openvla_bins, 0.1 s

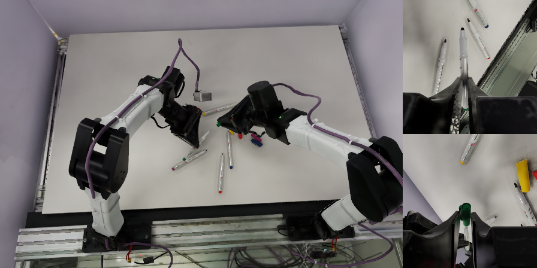R 72 -44 868, -52 -15 84, 55 69 47, 14. L -18 27 845, 65 48 59, 58 19 -79, 9. Camera 884, 1 -36 -93

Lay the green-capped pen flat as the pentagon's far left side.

128 128 128 128 128 128 0 128 128 128 128 128 128 0
